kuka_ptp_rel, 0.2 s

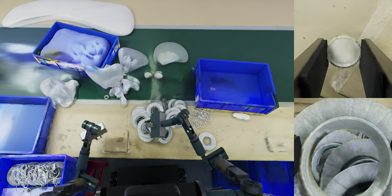R joints -67 90 62 -104 37 95 -46, 411 -1 146, 13 58 -80, 99 -7 11, 68. L joints -98 -95 116 -119 1 128 -53, 385 328 68, 0 0 -100, 45 -89 0, 25. Camera 77 13 1282, 43 -2 -90, -5 -100 0

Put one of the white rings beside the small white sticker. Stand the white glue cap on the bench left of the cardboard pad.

R: PTP_REL {A1 0.80, A2 7.07, A3 -4.50, A4 7.84, A5 -5.99, A6 -3.01, A7 4.14}
R: GRIP(63.6)
L: PTP_REL {A1 -2.05, A2 0.07, A3 -7.23, A4 2.45, A5 0.65, A6 -0.46, A7 -4.25}
L: GRIP(20.8)
